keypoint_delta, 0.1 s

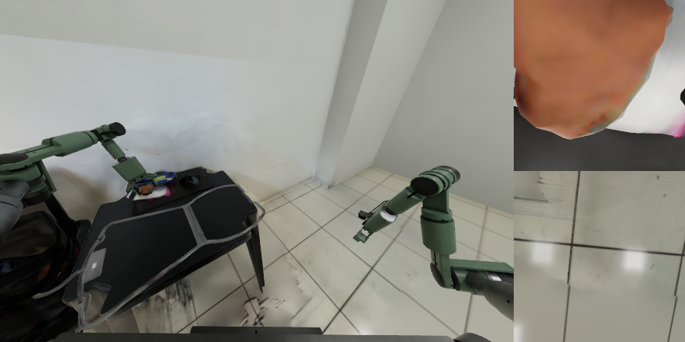R 449 541 408, -1 96 29, 75 -19 63, 75. L -605 497 644, 25 97 4, 74 -22 64, 74. Base. Camera 536, 0 50 87, 100 0 0

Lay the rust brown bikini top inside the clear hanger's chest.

R500500500 L501498499503499502496501497 B500500500
